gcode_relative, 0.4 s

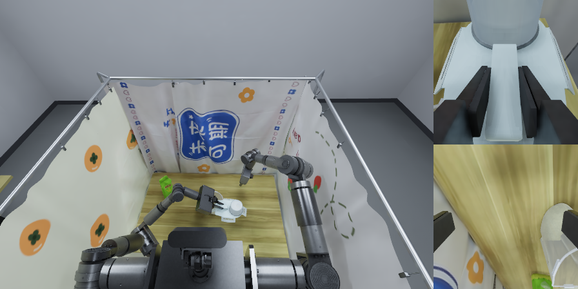R 593 -208 224, 5 18 -98, -96 28 0, 80. L 403 -67 224, -9 -82 -57, -99 11 0, 19. Camera -124 -67 1369, 67 2 -74, 1 -100 -2

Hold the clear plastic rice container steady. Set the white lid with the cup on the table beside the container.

T2 G91 G1 X-12.4 Y-17.0 Z-3.5 A0.6 B-0.1 C4.6 S3.5
